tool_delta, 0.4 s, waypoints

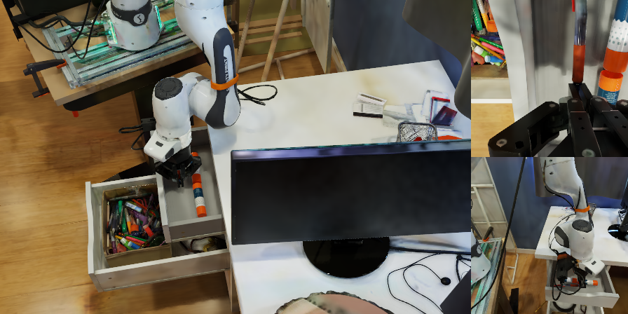R -156 1293 843, 1 99 -14, 98 2 19, 7. Camera 1205, 0 81 58, 100 0 0

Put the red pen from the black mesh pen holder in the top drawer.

R489506530499498500494
